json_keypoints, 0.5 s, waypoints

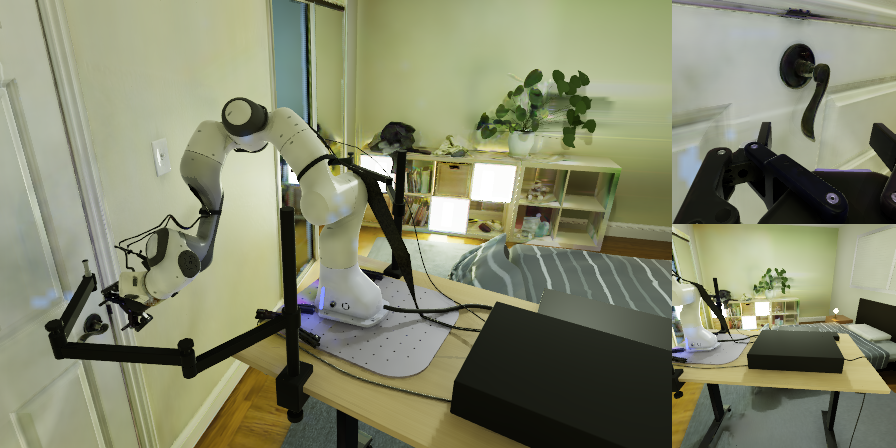R -503 -410 -2, -76 -26 -60, 56 21 -80, 84. Camera 590 -939 708, -50 78 -38, 84 54 0
{"arm": {"points": [-412.1, -378.8, 70.0, -532.2, -420.8, 40.0, -474.2, -398.9, -43.3]}}

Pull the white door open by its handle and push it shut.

{"arm": {"points": [-411.4, -391.5, 60.4, -532.0, -434.5, 33.9, -474.9, -417.3, -51.0]}}
